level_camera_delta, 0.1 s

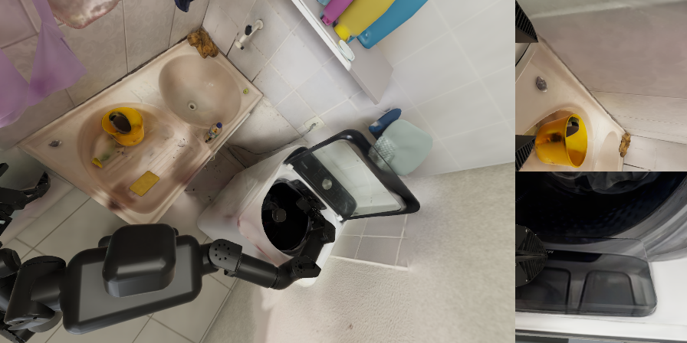R 870 984 152, 32 74 59, 40 -67 63, 0. L -341 944 186, 17 25 95, 98 -4 -17, 94. Camera 1044, 46 85 24, 88 -48 0

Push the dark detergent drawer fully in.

R469461500502500500500
